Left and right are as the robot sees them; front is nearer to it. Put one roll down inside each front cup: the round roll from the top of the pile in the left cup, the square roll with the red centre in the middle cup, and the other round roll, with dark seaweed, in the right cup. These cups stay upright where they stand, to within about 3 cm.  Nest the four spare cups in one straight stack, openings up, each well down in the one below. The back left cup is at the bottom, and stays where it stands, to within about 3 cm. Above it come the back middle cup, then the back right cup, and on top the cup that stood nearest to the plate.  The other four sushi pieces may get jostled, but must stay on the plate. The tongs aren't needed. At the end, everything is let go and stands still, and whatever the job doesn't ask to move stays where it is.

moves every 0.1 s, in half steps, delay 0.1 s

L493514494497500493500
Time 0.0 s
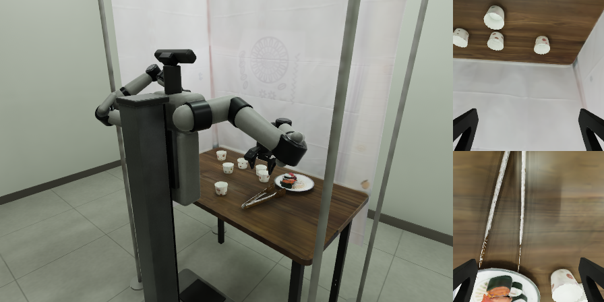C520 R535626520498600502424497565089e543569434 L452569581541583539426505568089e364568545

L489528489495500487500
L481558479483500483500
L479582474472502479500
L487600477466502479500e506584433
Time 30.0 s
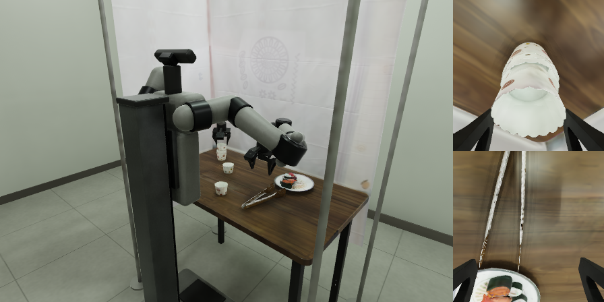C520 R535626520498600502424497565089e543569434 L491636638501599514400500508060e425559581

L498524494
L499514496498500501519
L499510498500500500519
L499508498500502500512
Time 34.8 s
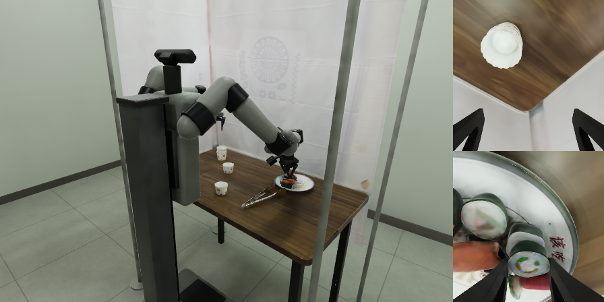C520 R575649558509600502477500597035e543576476 L480612641502599513400500509078e414548581

R499504496
R499504496
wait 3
R496474500
R493446498
R464436508
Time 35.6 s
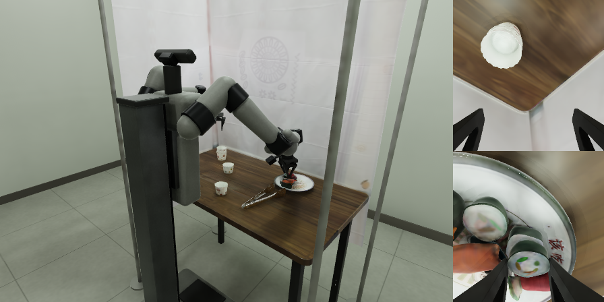C520 R573648558508600501476501597035e543576476 L480612641502599513400500509078e414548581

R444444511
R405464520502496499490
R386480521e503486490
R375494517e501486502
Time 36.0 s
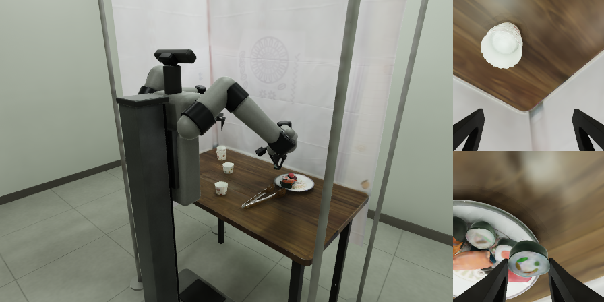C520 R558639562508600502475500597035e544575472 L480612641502599513400500509078e414548581

R386486521500498500490
R392470536
R383472537503496497490
R369480534502494499490e487490548
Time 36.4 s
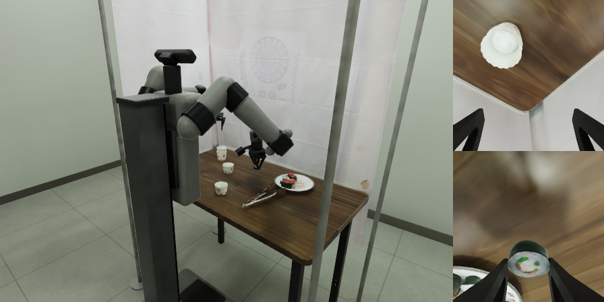C520 R533639564507600501475501597035e542576474 L480612641502599513400500509078e414548581

R376480534e486482557
R384472539505496496490
R385468545507496497490
R373476537504494499490
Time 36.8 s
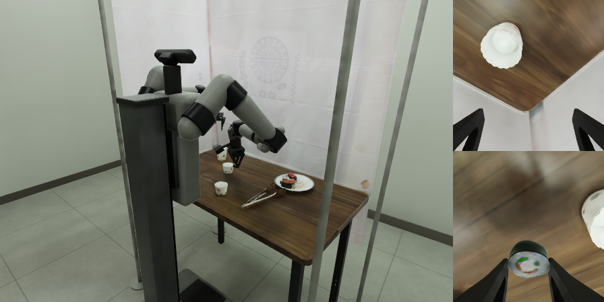C520 R508638569508600500473502596035e538576484 L480612641502599513400500509078e414548581

R369480532e461486582
R374482534e454474587
R380478538504496499490
R375474543504496500490
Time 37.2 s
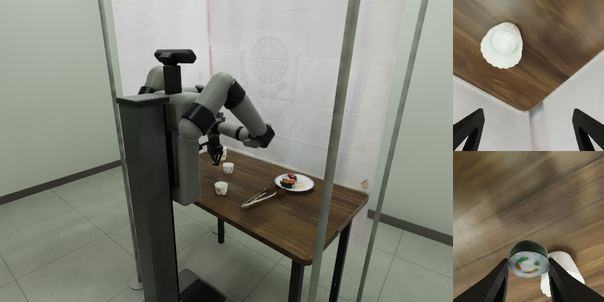C520 R481637574508600500471502596035e529577499 L480612641502599513400500509078e414548581

R371480533
R370484530502496499490e417474580
R368484530e412464577
R369484534504496500490
